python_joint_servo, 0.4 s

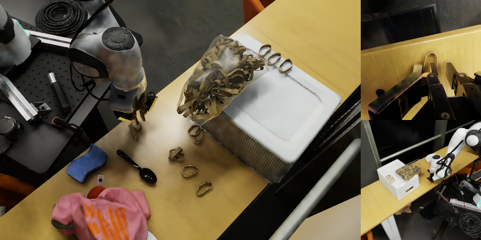R joints 4 27 -2 -138 -9 169 39, 499 12 24, 6 -4 -100, 48 88 0, 20. Camera 821 -320 900, -21 40 -89, 87 49 1
arm.servo_j([0.061, 0.468, -0.042, -2.410, -0.161, 2.949, 0.680])
arm.gripper.move(0.020)

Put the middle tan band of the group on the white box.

arm.servo_j([0.054, 0.496, -0.041, -2.393, -0.165, 2.961, 0.663])
arm.gripper.move(0.019)
